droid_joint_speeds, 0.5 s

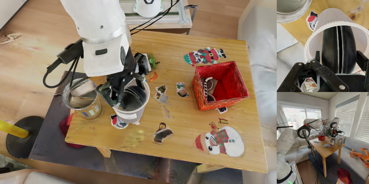R joints -4 39 -11 -55 22 103 -61, 780 -85 125, 20 20 -96, -73 69 -1, 72. Camera 989 -67 557, -46 0 -89, 1 100 -1

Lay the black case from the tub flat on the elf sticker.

[0.00, 0.00, 0.00, 0.00, 0.00, -0.01, 0.01, 0.65]
